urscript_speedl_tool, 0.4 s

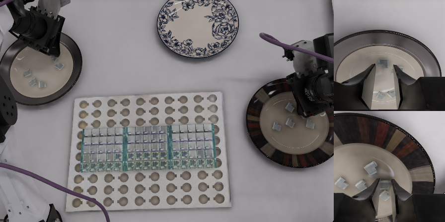R 264 826 321, -13 94 32, 92 -1 40, 18. L -366 809 501, 20 93 32, 88 -2 -48, 28. Camera 854, -7 93 36, 100 8 0

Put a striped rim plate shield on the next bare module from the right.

speedl(in_tool([-0.001, 0.000, 0.001, -0.01, -0.01, 0.00]), a=5) # right
rq_move(216) # right
speedl(in_tool([0.000, 0.000, -0.001, -0.01, 0.00, 0.00]), a=5) # left
rq_move(168) # left
